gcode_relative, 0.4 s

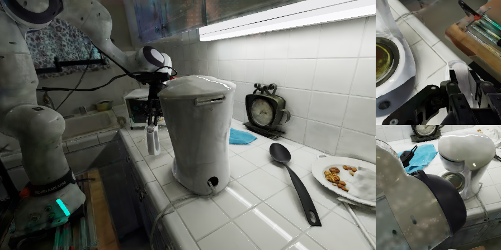R 372 -32 149, -50 -56 -66, -75 67 0, 22. Camera 159 -707 403, 45 81 -37, 85 -52 -10

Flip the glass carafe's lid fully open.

G91 G1 X-3.0 Y-3.8 Z5.7 A13.1 B-11.4 C-1.4 S0.4
